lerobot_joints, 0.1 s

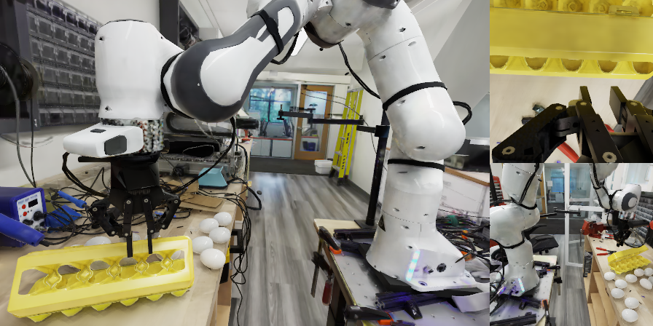R joints -25 25 47 -116 -24 131 -79, 556 200 146, -1 -2 -100, -91 -42 1, 26. Camera 368 566 383, 5 -98 -21, -100 -6 5
{"j1.pos": -24.5, "j2.pos": 24.8, "j3.pos": 47.1, "j4.pos": -116.1, "j5.pos": -24.4, "j6.pos": 131.3, "j7.pos": -79.2, "grip.pos": 30}

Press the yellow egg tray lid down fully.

{"j1.pos": -25.1, "j2.pos": 28.3, "j3.pos": 44.9, "j4.pos": -113.8, "j5.pos": -25.5, "j6.pos": 132.5, "j7.pos": -80.7, "grip.pos": 30}
